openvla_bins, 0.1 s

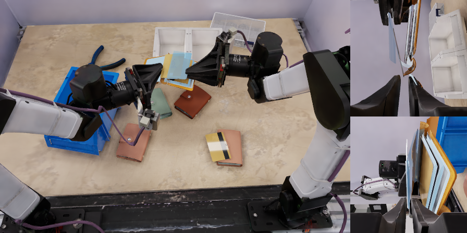R 40 -116 659, -99 -12 8, 0 53 85, 6. L -43 -119 676, 90 -34 28, -5 56 83, 10. Camera 702, 0 -53 -85

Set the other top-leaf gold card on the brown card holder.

128 127 127 130 127 127 0 128 128 128 127 128 128 31
